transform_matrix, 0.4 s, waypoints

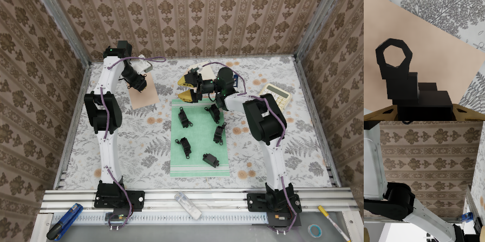R 404 60 195, -17 98 6, -4 5 -100, 77. L 507 261 95, 17 -22 -96, -69 -72 4, 30. Camera -146 -2 943, 47 6 -88, 3 -100 -5
right matrix: 0.985 -0.035 -0.168 0.404 0.169 0.054 0.984 0.060 -0.026 -0.998 0.059 0.195; gripper: 0.077
left matrix: 0.701 -0.692 0.174 0.507 -0.658 -0.721 -0.217 0.261 0.276 0.038 -0.960 0.095; gripper: 0.030

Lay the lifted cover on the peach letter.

right matrix: 0.985 -0.037 -0.168 0.404 0.169 0.053 0.984 0.060 -0.027 -0.998 0.058 0.195; gripper: 0.078
left matrix: 0.767 -0.638 0.064 0.497 -0.635 -0.770 -0.058 0.265 0.086 0.004 -0.996 0.062; gripper: 0.000
